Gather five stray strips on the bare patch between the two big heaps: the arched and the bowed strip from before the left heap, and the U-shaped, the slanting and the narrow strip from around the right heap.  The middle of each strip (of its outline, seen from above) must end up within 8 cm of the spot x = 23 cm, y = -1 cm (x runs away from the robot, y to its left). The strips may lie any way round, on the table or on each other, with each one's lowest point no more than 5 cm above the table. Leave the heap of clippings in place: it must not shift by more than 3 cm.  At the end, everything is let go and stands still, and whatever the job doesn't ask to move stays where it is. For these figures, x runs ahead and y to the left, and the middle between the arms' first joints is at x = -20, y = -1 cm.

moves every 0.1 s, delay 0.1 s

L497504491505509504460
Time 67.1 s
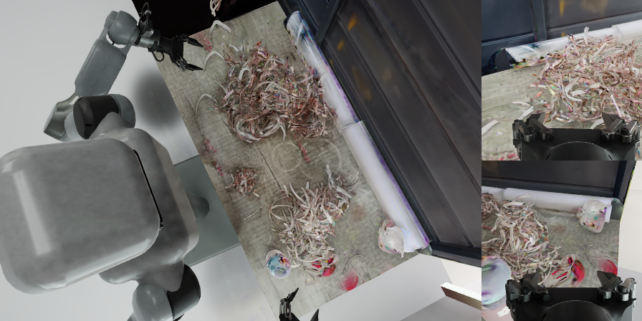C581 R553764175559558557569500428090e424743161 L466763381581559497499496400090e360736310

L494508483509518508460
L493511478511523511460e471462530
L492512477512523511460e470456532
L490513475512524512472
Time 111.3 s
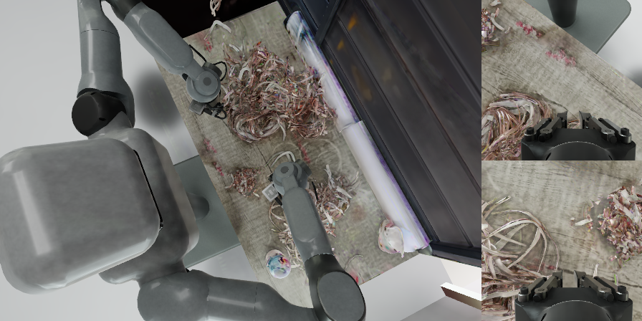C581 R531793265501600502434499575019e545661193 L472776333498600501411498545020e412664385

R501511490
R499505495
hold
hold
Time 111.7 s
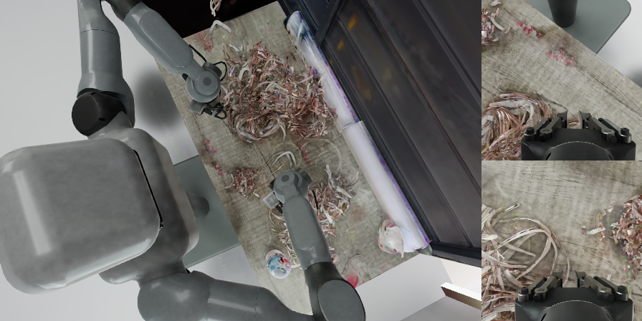C581 R531796260500600501434499575019e545662189 L472776333498600501411498545020e412664385

R498505498500496500500
R495509498500492500500
R494518497500495500500
R496524498
R497521497
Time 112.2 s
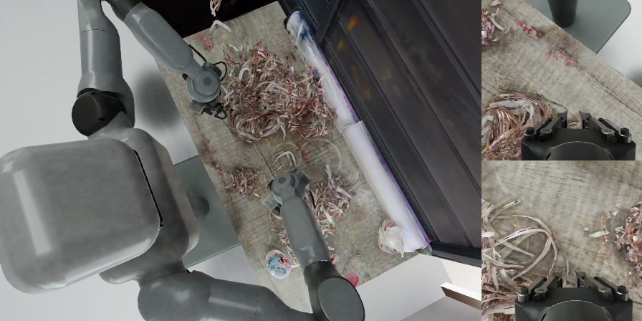C581 R531800260501600502429499571019e545664190 L472776333498600501411498545020e412664385

R499514498
R500508500
R500505500
R500503500499499500480
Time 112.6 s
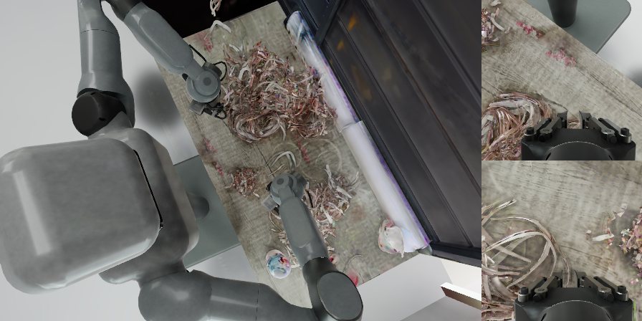C581 R530805260500600502430499571019e546668191 L472776333498600501411498545020e412664385

R500503500499499500480
R501502500500500500488
hold
R499499501
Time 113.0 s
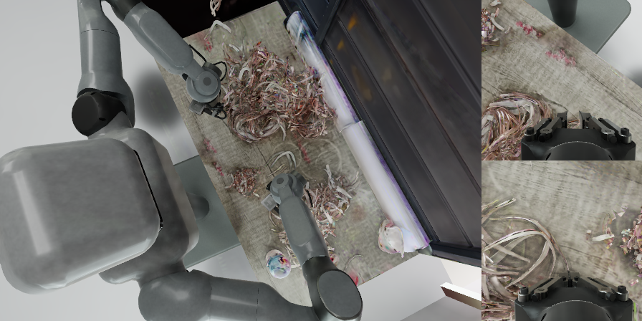C581 R530805260500600502429499571002e546668192 L472776333498600501411498545020e412664385

R497497502
R492495506
R488492512
R485487516
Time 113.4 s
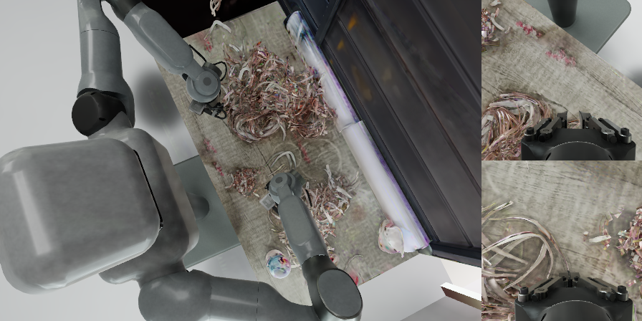C581 R529805260500600501430499571002e546668192 L472776333498600501411498545020e412664385

R484483517
R488474513
R493466510
R499476506
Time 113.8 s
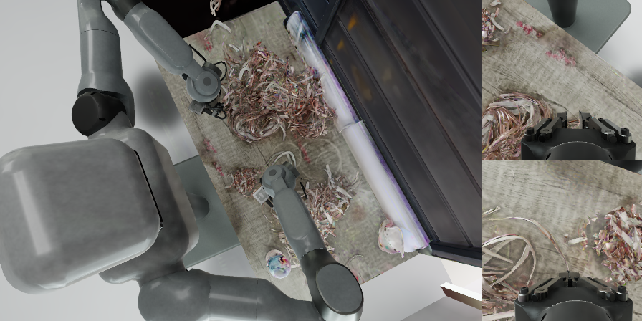C581 R523797265500600501430499571002e546665196 L472776333498600501411498545020e412664385

R501490504
hold
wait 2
R507495508500503500499
R514492516500506500499
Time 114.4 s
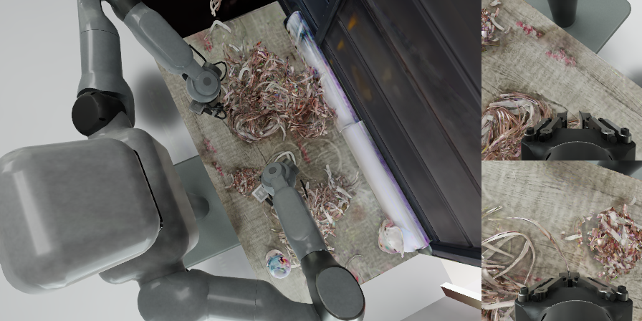C581 R523793267500600501430499571002e545662196 L472776333498600501411498545020e412664385

R524491528500514499499
R528491534500520499499
R530493539501522499499
R529496540501523499499
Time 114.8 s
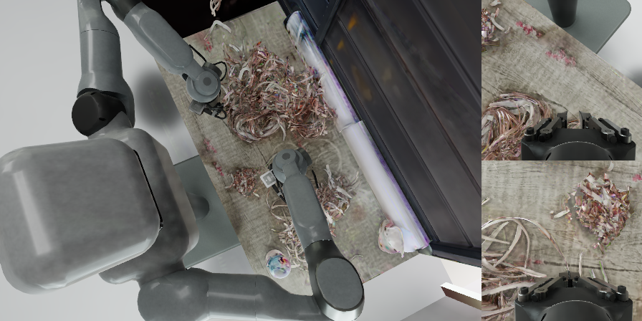C581 R532790276500600501448499585002e545662201 L472776333498600501411498545020e412664385

R528500539500523500499
R527501540500523500499
R527507539500523500499
R525511539501522500499e497529528
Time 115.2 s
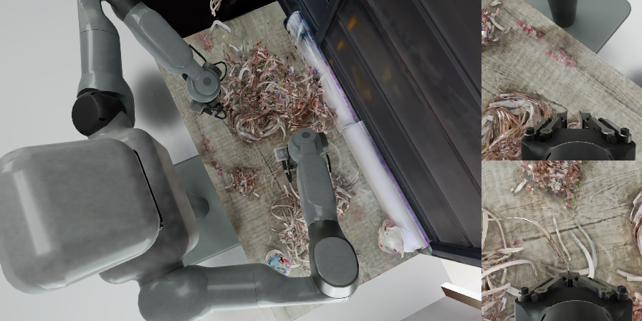C581 R542789289501600501475500597002e545665210 L472776333498600501411498545020e412664385

R518523529500518500499e497534522
R509532520500514501499
R501529509500507501499
R499521505
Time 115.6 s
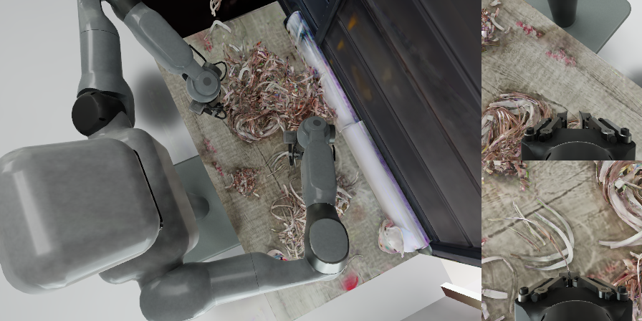C581 R550798300501600501502499600002e544676219 L472776333498600501411498545020e412664385

R500511501
R500505500e500508499
Re500506498
hold
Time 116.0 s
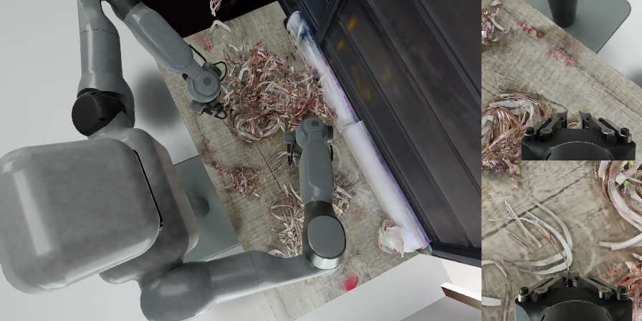C581 R550802301501600501503499600002e543680221 L472776333498600501411498545020e412664385

hold
hold
hold
R500500500500500500519
R500500500500500500519
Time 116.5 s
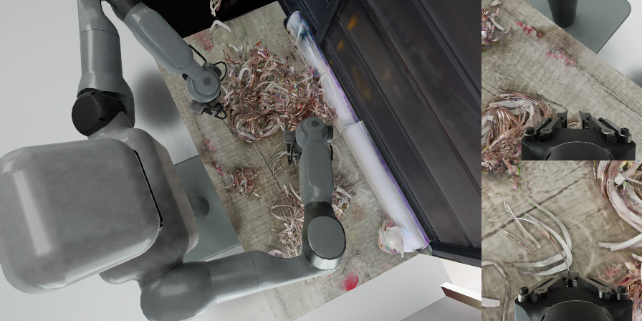C581 R550802301501600501503499600003e543681220 L472776333498600501411498545020e412664385

R500500500500500500515
hold
hold
hold
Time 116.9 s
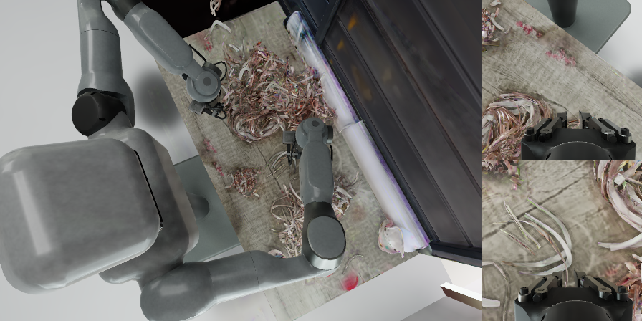C581 R550802301501600501503499600019e544680220 L472776333498600501411498545020e412664385

hold
R500488500
R500476500
R495459492
R490450483
R481457467
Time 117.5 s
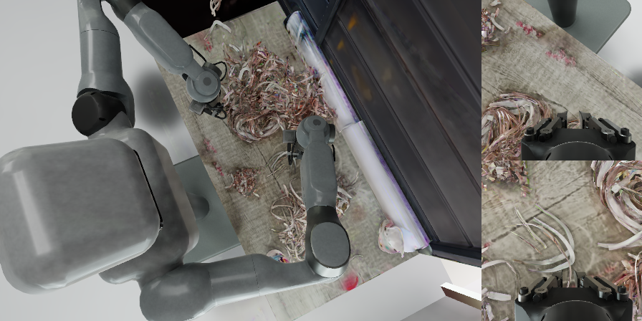C581 R548792298500600500503500600019e545675215 L472776333498600501411498545020e412664385

R475468455
R469479446
R470483444
R470485446
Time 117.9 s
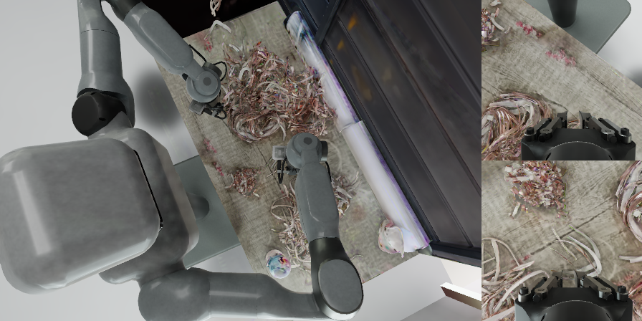C581 R538780282501600501503499600019e546666198 L472776333498600501411498545020e412664385

R471485448
R478488460
R484492471
R493496485
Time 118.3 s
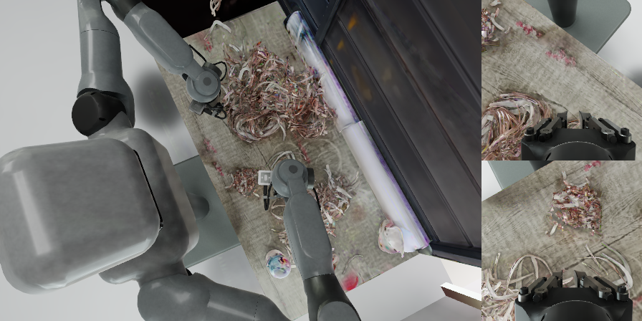C581 R528775265501600501503499600019e543661182 L472776333498600501411498545020e412664385

R497499494e498493497
Re500494502
hold
hold
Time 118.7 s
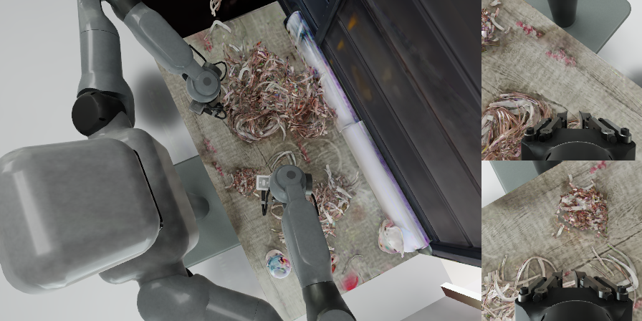C581 R527774262501600501504499600019e543660179 L472776333498600501411498545020e412664385

hold
hold
hold
hold
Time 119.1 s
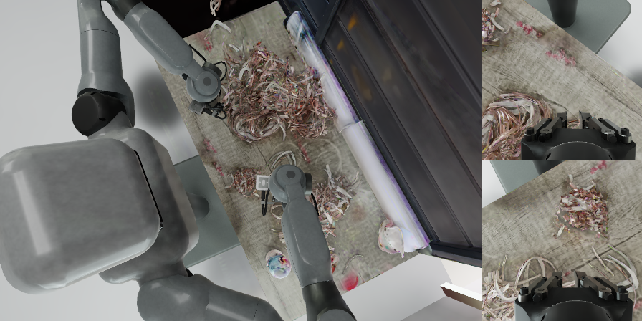C581 R527774262501600501503499600019e543660179 L472776333498600501411498545020e412664385

hold
hold
hold
hold
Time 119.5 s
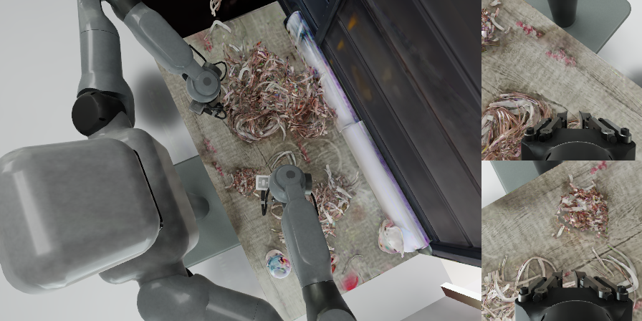C581 R527774262501600501503499600019e543660179 L472776333498600501411498545020e412664385

hold
hold
hold
hold
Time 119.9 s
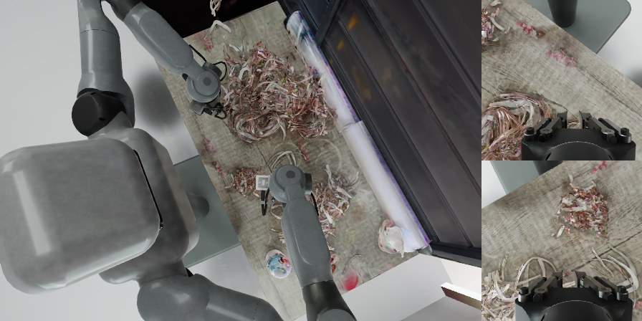C581 R527774262501600501503499600019e543660179 L472776333498600501411498545020e412664385

done
